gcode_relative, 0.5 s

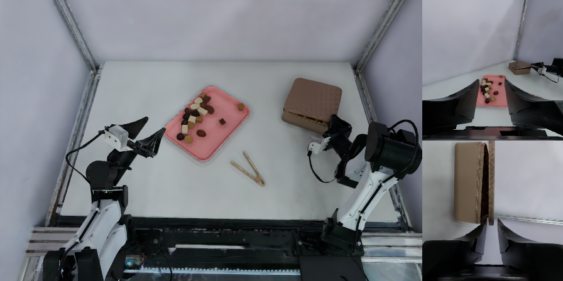R 410 -373 91, 92 37 -13, 13 3 99, 21. L 271 217 267, 78 -54 33, -57 -82 1, 60. Camera -178 35 946, 51 2 -86, 2 -100 -1

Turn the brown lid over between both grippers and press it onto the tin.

T1 G91 G1 X-13.6 Y-5.4 Z-4.7 A0.0 B0.0 C-0.5 S20.4
T2 G91 G1 X0.0 Y0.0 Z0.0 A0.0 B0.0 C0.0 S60.4
